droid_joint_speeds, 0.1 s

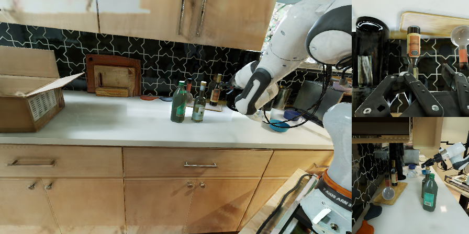R joints 80 39 -88 -149 6 202 42, 596 -149 209, 69 -53 -49, 60 80 0, 54. Camera 51 663 445, 69 -57 -44, -59 -80 10

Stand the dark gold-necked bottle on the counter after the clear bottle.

[-0.59, 0.08, 0.36, 0.48, 0.03, -0.20, 0.02, 0.39]
